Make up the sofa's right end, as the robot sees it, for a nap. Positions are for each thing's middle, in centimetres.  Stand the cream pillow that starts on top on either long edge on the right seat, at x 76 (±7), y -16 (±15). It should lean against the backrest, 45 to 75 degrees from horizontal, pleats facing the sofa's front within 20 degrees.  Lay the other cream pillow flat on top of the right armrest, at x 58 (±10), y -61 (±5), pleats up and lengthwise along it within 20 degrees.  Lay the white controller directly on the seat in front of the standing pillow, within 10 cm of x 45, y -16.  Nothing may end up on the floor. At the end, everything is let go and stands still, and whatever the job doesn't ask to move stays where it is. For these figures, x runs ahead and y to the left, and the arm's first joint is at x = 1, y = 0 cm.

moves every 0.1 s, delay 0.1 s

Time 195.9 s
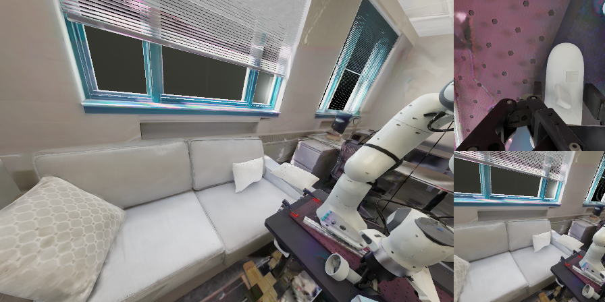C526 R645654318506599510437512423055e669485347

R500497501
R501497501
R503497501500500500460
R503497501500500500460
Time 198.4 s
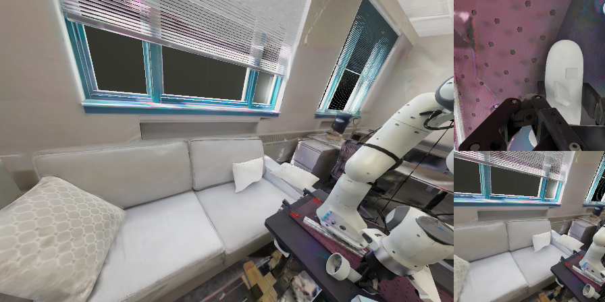C526 R645653318506599511437512423045e668484348

R501447492505500498490e385480600
R508433488505501496490e372486620
R505420482503503496490e369494633
R501428486501503498490e384500620
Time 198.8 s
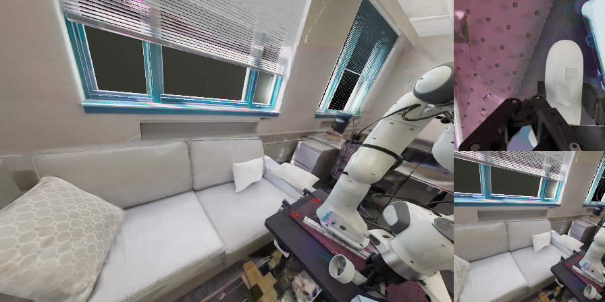C526 R643647314506599513439514422045e658481358

R486418475498505501490e396509620
R476431476496506504490e419513600
R462440482495510504490e439518589
R457454494496513503490
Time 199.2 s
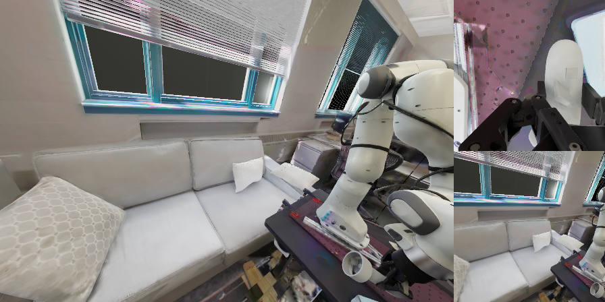C526 R645633310508599514440516422045e638479378

R455465504499514502490
R464477506500511503490
R462484511501511503490
R459489516502512504490
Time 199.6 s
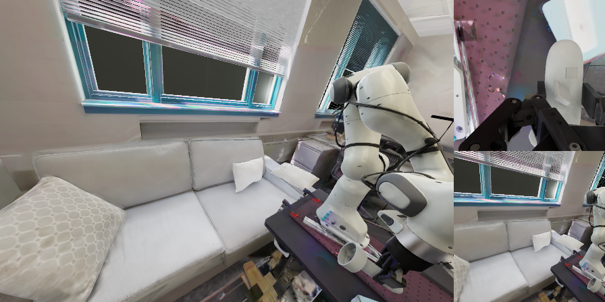C526 R633621308511599507430513430045e629485399

R453491521503514504490
R458492518504512504490
R457492519503512504490
R455492520503513503490
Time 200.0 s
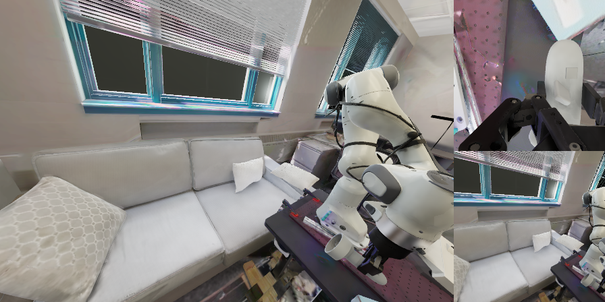C526 R623618313511599506422513439045e630487408

R450492523504514503490
R457494520504512503490
R456493521504512503490
R455493522504512503490e502505512
